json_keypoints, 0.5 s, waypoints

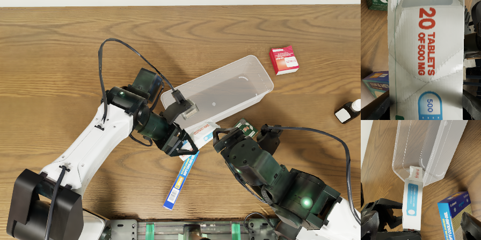R 201 -72 217, 63 34 -69, -50 -51 -70, 70. L 210 13 165, -24 -73 -64, -63 -38 68, 52. Camera 25 34 900, 32 0 -95, -1 -100 0
{"right": {"points": [125.4, -113.0, 300.2, 223.6, -48.6, 248.6, 178.8, -94.8, 185.0]}, "left": {"points": [239.0, 100.8, 241.4, 187.9, -1.0, 189.2, 232.9, 26.6, 140.6]}}

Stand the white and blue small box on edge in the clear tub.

{"right": {"points": [125.0, -111.8, 310.7, 225.2, -48.4, 262.3, 182.1, -92.6, 197.7]}, "left": {"points": [243.1, 98.9, 254.9, 195.1, -3.9, 202.6, 240.0, 22.5, 156.0]}}
